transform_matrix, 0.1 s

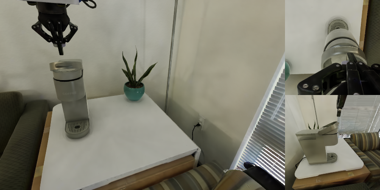R 609 159 388, 7 8 -99, -79 61 0, 0. Camera 317 -347 503, 76 46 -46, 54 -84 5
matrix: -0.608 -0.791 0.067 0.609 -0.787 0.612 0.081 0.159 -0.105 -0.003 -0.994 0.388; gripper: 0.000

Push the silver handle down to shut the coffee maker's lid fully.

matrix: -0.609 -0.790 0.067 0.610 -0.786 0.613 0.082 0.160 -0.106 -0.003 -0.994 0.388
